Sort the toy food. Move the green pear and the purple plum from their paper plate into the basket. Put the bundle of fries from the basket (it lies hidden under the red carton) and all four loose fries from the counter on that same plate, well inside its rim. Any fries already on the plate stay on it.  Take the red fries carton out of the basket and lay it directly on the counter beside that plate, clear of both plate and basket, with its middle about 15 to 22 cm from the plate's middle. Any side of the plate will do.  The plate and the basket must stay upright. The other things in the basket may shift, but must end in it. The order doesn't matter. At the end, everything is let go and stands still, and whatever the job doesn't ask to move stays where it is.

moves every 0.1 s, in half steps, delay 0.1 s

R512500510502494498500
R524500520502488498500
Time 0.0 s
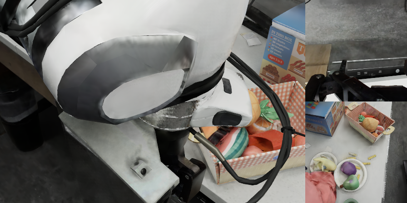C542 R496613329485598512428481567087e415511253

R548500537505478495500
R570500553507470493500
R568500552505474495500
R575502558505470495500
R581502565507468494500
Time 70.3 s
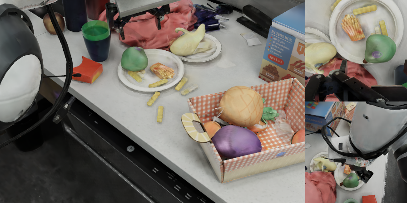C542 R491628450506598520405512471087e445553324

R477490478498524502500
R479490478498520502500
R481492477498518502500
R482492479498518502500
R482492479498518502500
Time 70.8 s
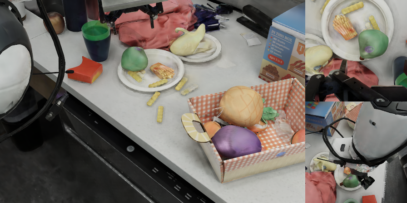C542 R487626451507598520402510484087e443552324

R486492480498514500500
R491494477498510500500
R495496476498506500500
R499498476
R499498476
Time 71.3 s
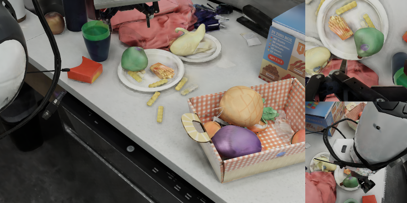C542 R485626451507598520401509491087e441551324

R500498478
R498500480
R496506482
R496512489
R497514495
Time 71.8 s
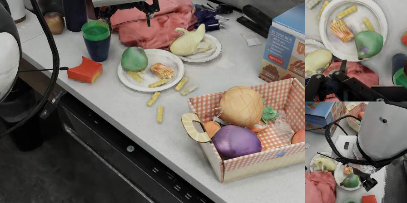C542 R485624449507598519401509492087e441548323

R500510500
R503506504
R503500504
R501498506
R499498504
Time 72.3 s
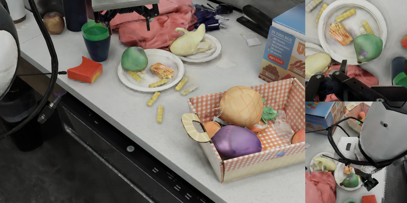C542 R485626448507598519401509492087e441547322

R499498504
R499498504
R499498504
R499498504
R499498504
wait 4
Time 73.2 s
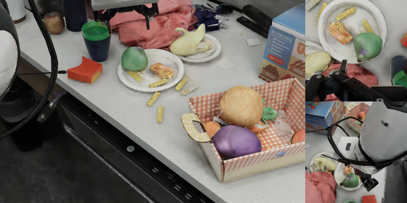C542 R485625448507598520401509492087e441548322

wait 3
R503530504
R507556507
R511582512
R514592518
R514580520
